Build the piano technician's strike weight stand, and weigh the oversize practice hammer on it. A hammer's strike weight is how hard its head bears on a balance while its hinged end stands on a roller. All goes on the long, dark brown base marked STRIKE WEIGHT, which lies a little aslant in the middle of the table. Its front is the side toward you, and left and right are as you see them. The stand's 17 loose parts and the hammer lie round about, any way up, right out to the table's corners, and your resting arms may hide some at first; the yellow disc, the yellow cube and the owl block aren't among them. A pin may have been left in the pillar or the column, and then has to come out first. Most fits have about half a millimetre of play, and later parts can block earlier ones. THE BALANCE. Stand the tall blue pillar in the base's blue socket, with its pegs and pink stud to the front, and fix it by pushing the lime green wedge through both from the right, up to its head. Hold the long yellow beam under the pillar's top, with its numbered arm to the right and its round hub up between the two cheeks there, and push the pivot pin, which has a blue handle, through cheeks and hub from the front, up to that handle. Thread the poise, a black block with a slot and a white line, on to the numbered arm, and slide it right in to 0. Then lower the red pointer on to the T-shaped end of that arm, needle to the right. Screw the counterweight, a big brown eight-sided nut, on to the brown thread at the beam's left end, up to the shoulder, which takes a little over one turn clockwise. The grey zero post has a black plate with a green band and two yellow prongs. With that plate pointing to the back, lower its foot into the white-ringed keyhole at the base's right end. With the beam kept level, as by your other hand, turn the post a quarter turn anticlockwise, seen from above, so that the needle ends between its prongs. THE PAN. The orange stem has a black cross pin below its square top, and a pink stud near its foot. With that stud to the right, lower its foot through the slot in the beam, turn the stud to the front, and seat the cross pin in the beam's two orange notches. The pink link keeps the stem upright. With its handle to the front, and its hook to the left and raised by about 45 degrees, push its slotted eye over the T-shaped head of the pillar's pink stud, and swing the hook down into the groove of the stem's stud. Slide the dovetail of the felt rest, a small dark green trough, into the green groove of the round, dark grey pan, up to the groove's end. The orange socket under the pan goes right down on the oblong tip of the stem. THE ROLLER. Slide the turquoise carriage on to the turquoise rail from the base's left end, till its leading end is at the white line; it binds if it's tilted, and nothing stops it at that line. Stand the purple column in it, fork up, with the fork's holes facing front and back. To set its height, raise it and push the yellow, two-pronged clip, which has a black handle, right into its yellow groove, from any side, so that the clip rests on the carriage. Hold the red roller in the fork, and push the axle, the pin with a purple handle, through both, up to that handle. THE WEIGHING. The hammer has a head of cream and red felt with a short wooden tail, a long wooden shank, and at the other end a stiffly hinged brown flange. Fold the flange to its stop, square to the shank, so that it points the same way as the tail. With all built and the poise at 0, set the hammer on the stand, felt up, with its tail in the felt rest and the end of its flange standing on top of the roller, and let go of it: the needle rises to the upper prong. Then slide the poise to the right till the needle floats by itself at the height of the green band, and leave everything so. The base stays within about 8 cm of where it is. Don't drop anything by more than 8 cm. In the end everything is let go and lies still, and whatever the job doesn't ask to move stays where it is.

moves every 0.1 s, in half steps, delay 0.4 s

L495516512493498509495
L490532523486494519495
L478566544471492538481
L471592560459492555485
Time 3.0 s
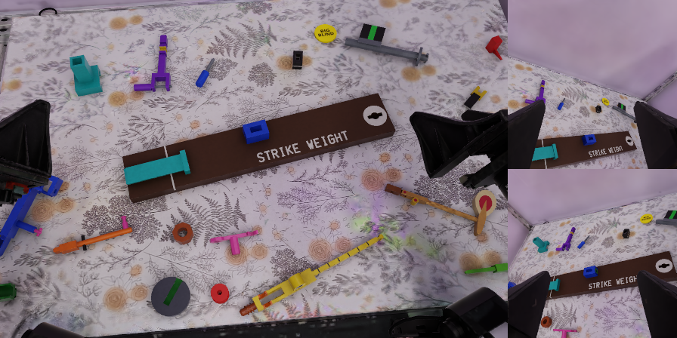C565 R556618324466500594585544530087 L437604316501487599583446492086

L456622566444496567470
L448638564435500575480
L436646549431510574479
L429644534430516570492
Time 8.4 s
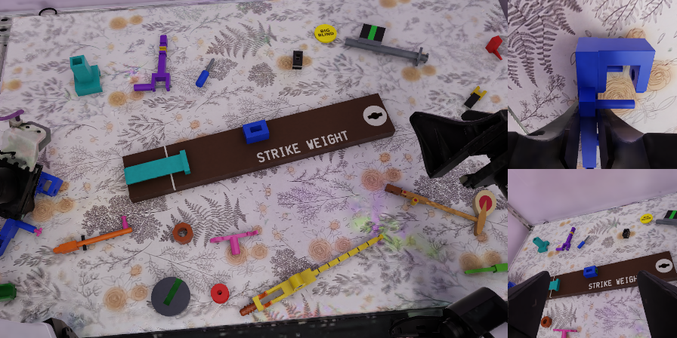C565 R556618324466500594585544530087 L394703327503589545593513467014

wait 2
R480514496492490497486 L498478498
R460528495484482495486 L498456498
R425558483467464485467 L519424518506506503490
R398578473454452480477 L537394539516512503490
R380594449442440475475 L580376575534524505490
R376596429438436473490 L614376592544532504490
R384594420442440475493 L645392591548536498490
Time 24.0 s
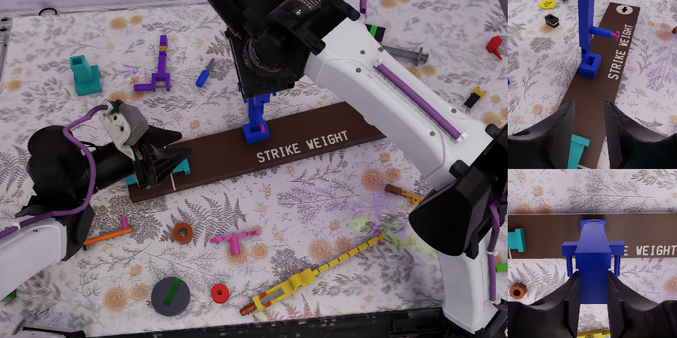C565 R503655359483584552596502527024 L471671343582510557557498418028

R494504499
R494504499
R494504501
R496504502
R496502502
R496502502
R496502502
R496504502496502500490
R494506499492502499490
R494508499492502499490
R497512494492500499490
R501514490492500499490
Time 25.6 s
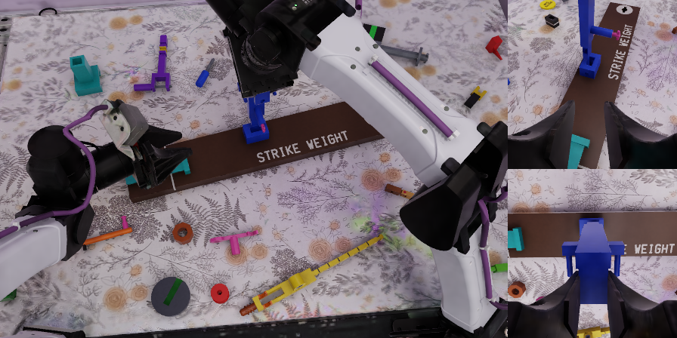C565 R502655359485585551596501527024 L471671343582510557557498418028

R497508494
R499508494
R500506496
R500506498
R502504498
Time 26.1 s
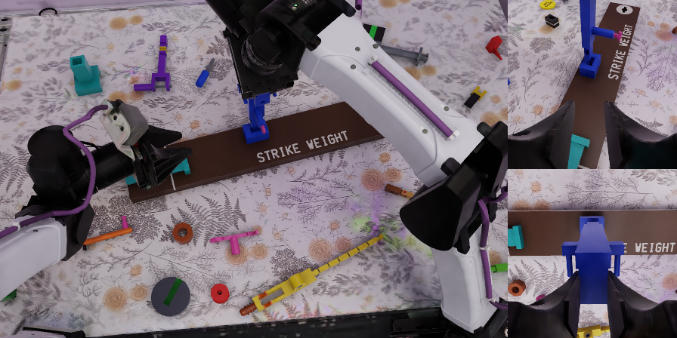C565 R502655358485585550596501527024 L471671343582510557557498418028

R502504500
hold
hold
hold
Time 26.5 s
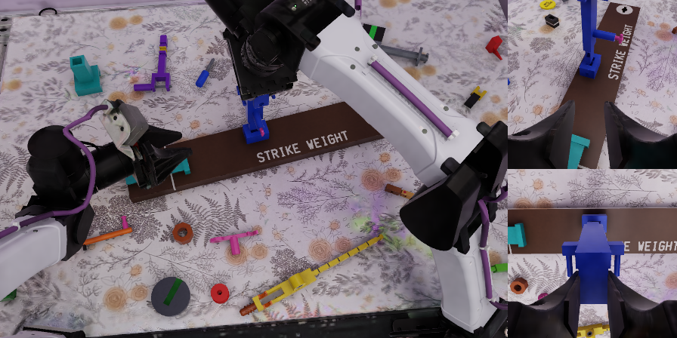C565 R502655358484586549596503527024 L471671343582510557557498418028

hold
R502498504
R501500506
R501500506
R502500504
R502500504
R502500504
R502498504
R502498504
R502496504
R502496504
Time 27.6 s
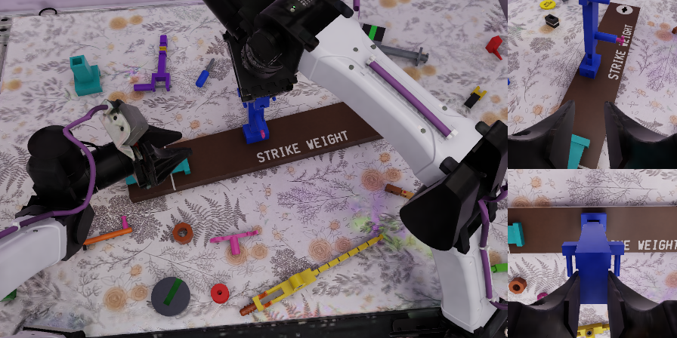C565 R502657358485586548596502527024 L471671343582510557557498418028

hold
hold
hold
hold
hold
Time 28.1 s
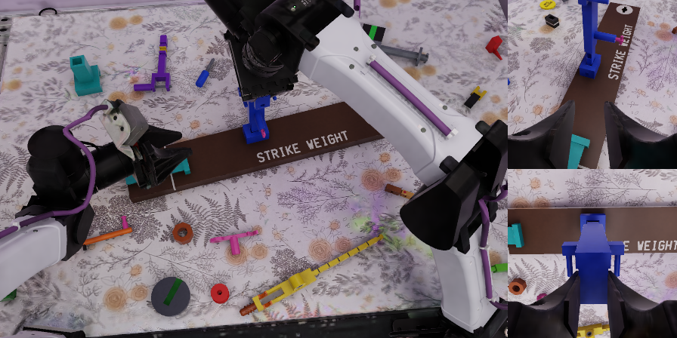C565 R503657358485586548596502527024 L471671343582510557557498418028

R498500500
R498502500
R498504500
R498508500
R498510498
R498508498
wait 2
R500494498
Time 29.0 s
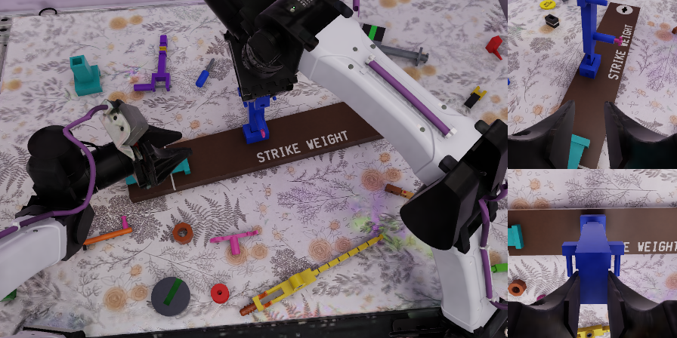C565 R502658358485586548596502526024 L471671343582510557557498418028

R500494498
R500494498
R500490498
R500488496
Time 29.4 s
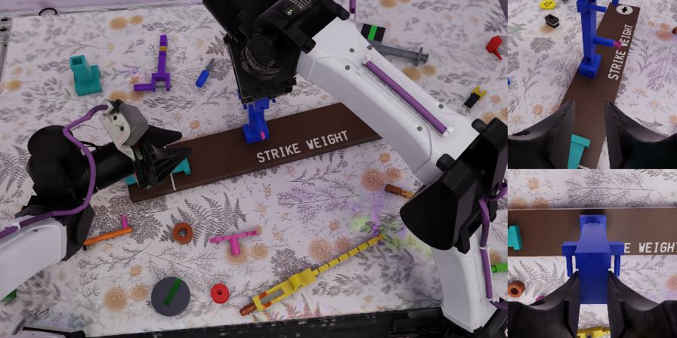C565 R502659358485587548596502527024 L471671343582510557557498418028

R500486498
R502488498
R500494498
hold
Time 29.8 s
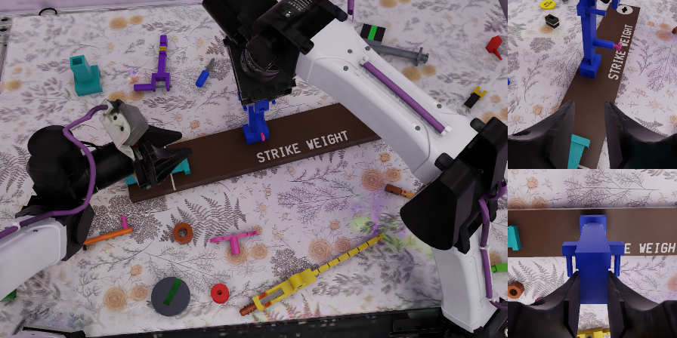C565 R502660358485587547596502527024 L471671343582510557557498418028

hold
R500504500
hold
hold
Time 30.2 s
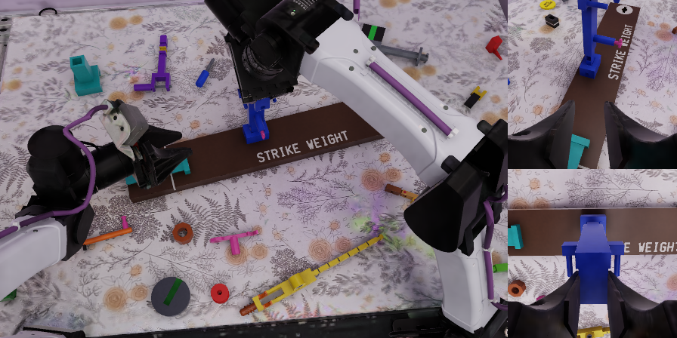C565 R502658358484586548596503527024 L471671343582510557557498418028

hold
hold
R500512502
R500522502
R500528502
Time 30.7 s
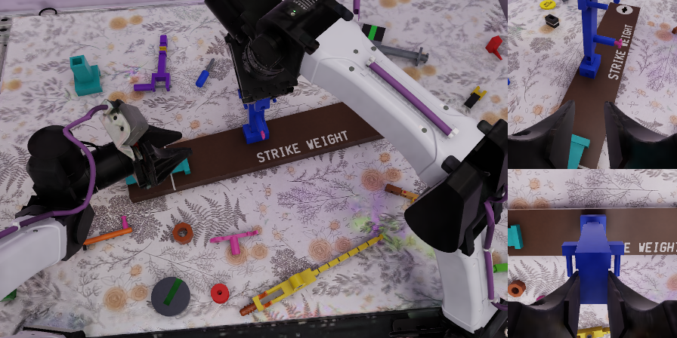C565 R502658358484586548596503527024 L471671343582510557557498418028

R500524500
R500516500
R500508500
R500508500
R502510500
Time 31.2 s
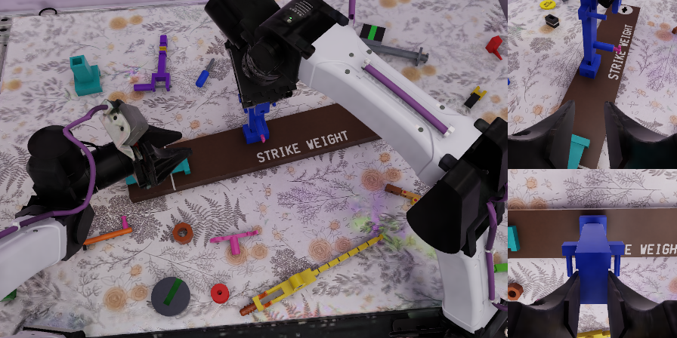C565 R502662358485586548596502527024 L471671343582510557557498418028

R502514500
R502510500
R500508502
R500508502
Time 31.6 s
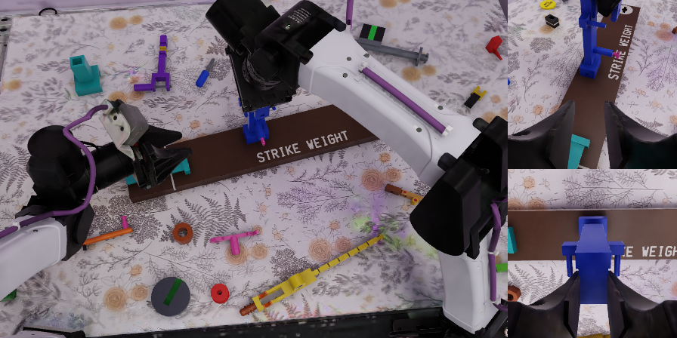C565 R502665358485586548596502527024 L471671343582510557557498418028

R500508502
R498508502
R498508502
R500508502
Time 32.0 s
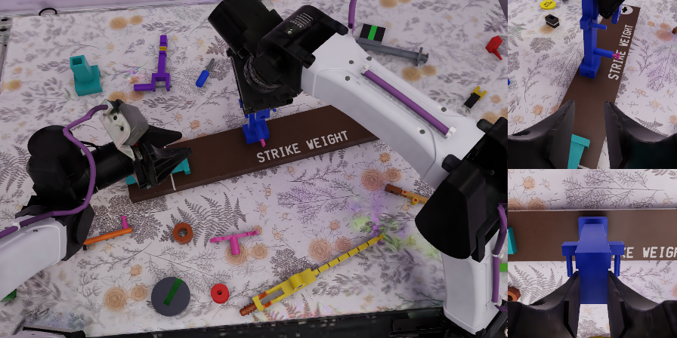C565 R503665358484586549596503527024 L471671343582510557558498418028

R500508502
R500508502
R498508502
R500506502
R500508502
R500506502
R498506502
R500504502
R502500502
R502500502500500500514
R500500500500500500513
R500500500500500500512
hold
R504502496
R506504495
R506504495
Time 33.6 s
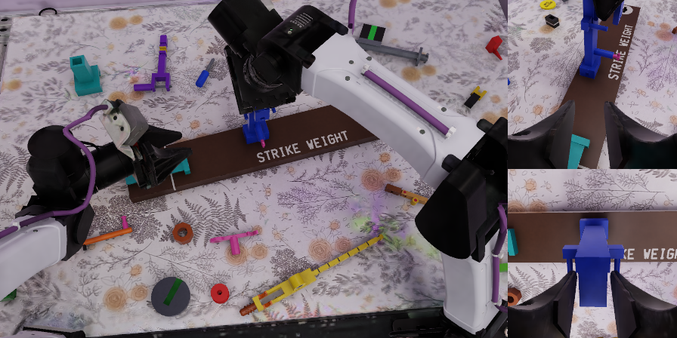C565 R502665358483585549596504527036 L471671343582510557558498418028

R506504495
R506502495
R506502495
R505502494
R504502496
R502502498
hold
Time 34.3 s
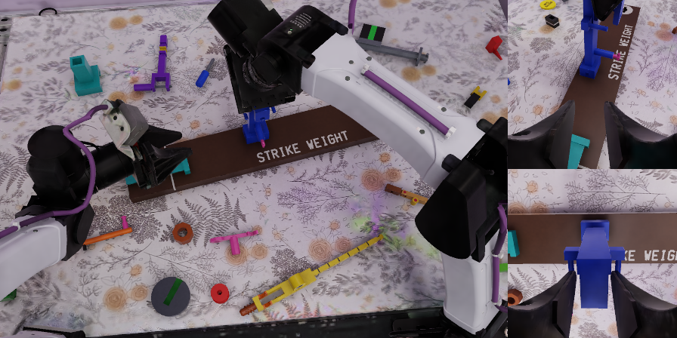C565 R502665359483585550596504527036 L471671343582510557558498418028

hold
hold
R501482490
R502464478
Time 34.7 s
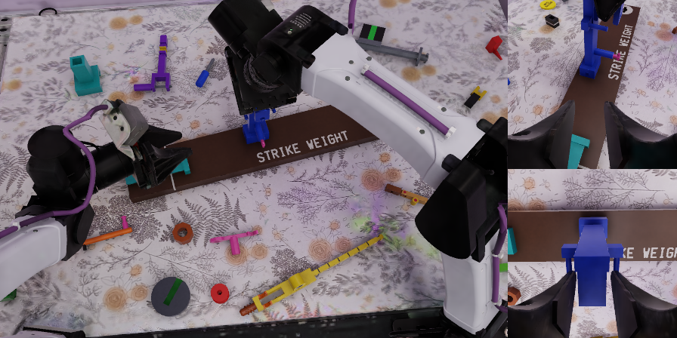C565 R503665358484586549596503527036 L471671343582510557558498418028

R505436462
R510408457
R531396467505508506500
R560398477503518506500
R617414496501536506500
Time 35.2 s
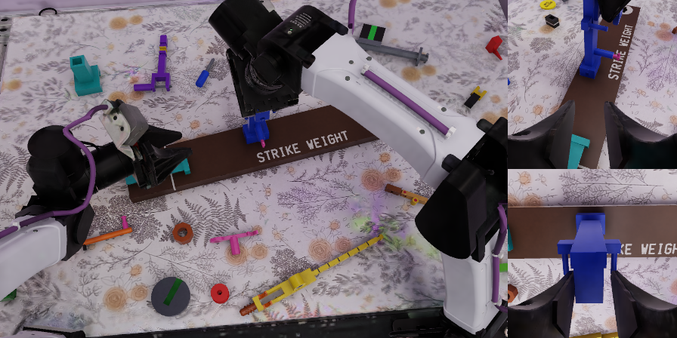C565 R504665356486587547596501527036 L471671343582510557558498418028

R657426514499550508500
R691446519499560508500
R702468507495564506500
R692488486494564505500
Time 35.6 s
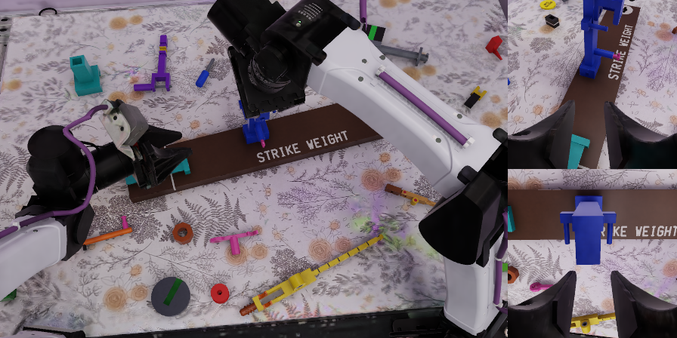C565 R507657352487588546596500526036 L471671343582510557558498418028

R681498475493564507500
R674508459495566510500
R671512449497568510500
R660520432499568512500
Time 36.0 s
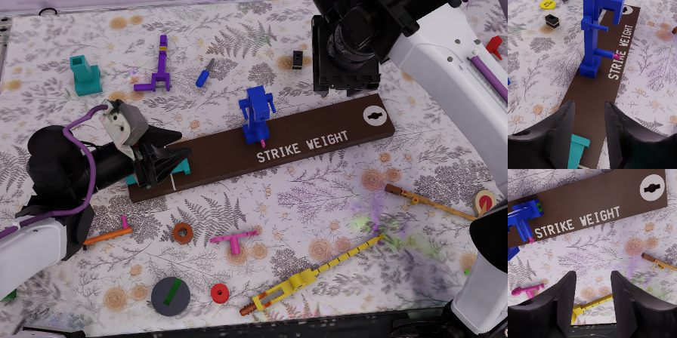C565 R536651354500589546600501498036 L471671343582510557558498418028

R649524425501570512500
R634538411501570514500
R621546406503572514500
R603560395505574514500
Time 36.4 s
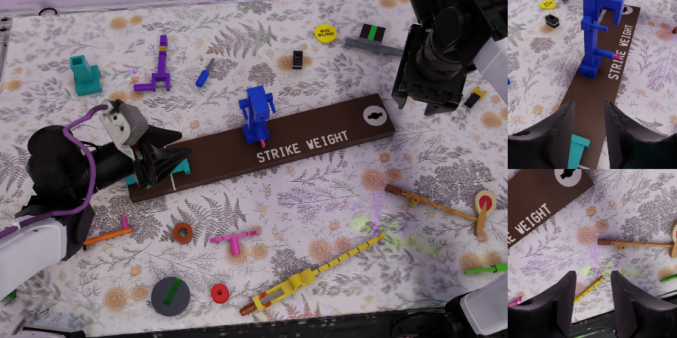C565 R566654347515591538593499464036 L471671343582510557558498418028

R590568389505574514500
R570578386507576515500
R556586386507576513500
R537594397509570511500
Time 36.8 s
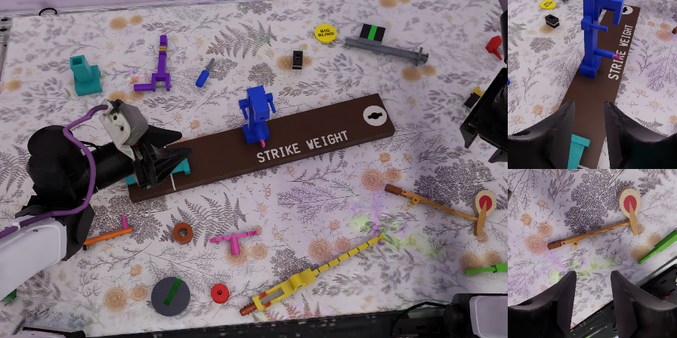C565 R590662330525593525574498433036 L471671343582510557558498418028

R524596410509564511500
R515590443511548507500
R515582471512534505500
R514564501514518503500
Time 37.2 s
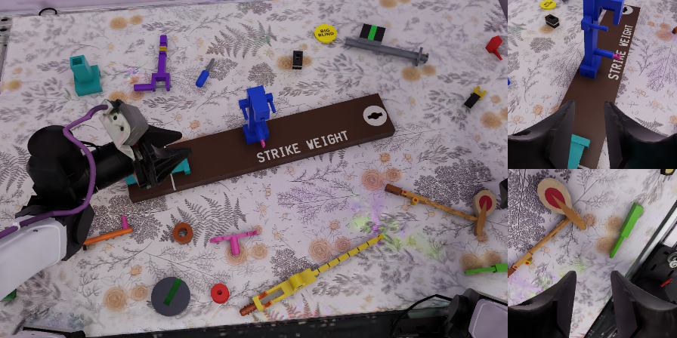C565 R602675307529595511542498409036 L471671343582510557558498418028

R517548517514510501500
R514524525514504499500
R510512525512502499500
R504504518510500501500
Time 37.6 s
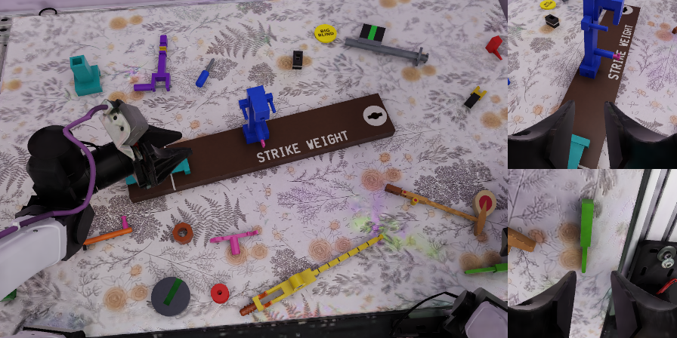C565 R603690293527596502518497402036 L471671343582510557558498418028

R501504514508500503500
R497504510506500503500
R497504508506500505500
R495504506
